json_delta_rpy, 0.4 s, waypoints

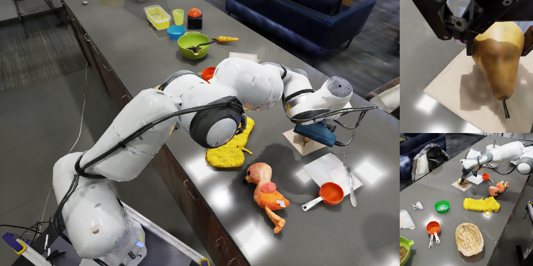R 701 -433 43, 37 -3 -93, -7 -100 1, 64. Camera -54 -322 781, 55 30 -78, 48 -87 0

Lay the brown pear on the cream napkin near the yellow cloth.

{"arm": {"position": {"x": 7.2, "y": -1.9, "z": -4.8}, "rotation": {"roll": 0.1, "pitch": -0.4, "yaw": -0.6}, "grip": 0.27}}
